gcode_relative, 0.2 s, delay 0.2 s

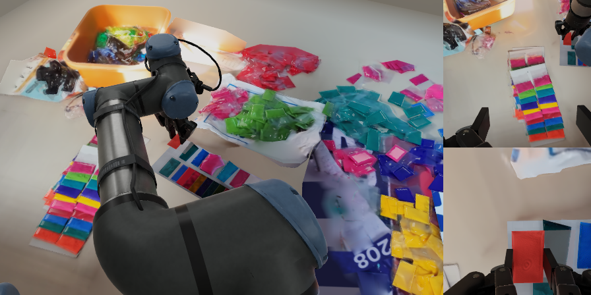R 681 196 46, 0 0 -100, -12 -99 0, 33. L 373 373 437, 50 3 -87, 0 -100 -4, 88. Camera 196 -186 770, 55 27 -79, 44 -90 0

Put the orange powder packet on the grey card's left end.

T1 G91 G1 X0.8 Y-0.3 Z0.6 A0.0 B0.0 C0.0 S0.0
